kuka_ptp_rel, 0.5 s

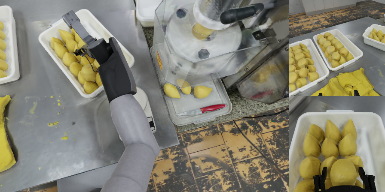R joints 37 22 -22 -67 14 47 24, 652 -175 98, 65 34 -68, 46 -89 0, 70. L joints 25 41 -57 -120 -17 55 -67, 366 432 293, 77 -29 -56, -37 -93 -3, 70. Camera 127 -323 775, 34 -7 -94, -22 -98 0

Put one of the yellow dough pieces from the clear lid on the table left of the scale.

R: PTP_REL {A1 -0.65, A2 2.28, A3 1.54, A4 -6.84, A5 0.91, A6 5.73, A7 0.65}
R: GRIP(70.0)
